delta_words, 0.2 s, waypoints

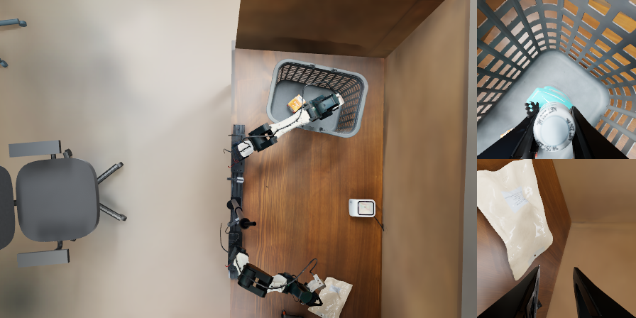R 447 1876 -663, 74 42 -52, 26 -90 -35, 36. L 475 1822 286, 47 85 25, 46 0 -89, 35. Camera 2009, 3 100 2, 100 -3 0

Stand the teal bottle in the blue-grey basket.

R tipaway 0 L left 1 down 8 tipnear 1 tipleft 1 close 5
